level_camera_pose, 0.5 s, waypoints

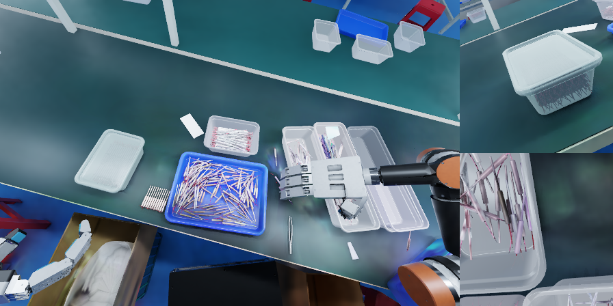R 357 555 110, 57 82 0, 63 -44 -63, 138, tips -102 -36 149, -163 -200 128, -134 -218 125, -102 -232 126. L -413 525 8, -7 35 93, 100 -1 7, 107, tips -104 45 145, -136 173 142, -106 187 141, -75 199 139. Camera 631, 9 90 42, 100 -10 0
R589639277557582500563456437138t500500500i500500500m500500500r500500500 L397631252493535593600499507107t500500500i500500500m500500500r500500500

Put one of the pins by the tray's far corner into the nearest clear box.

R590639276557582500563456437139i499499499r501502501 L397631252494535593600499507109t501501500i501499500
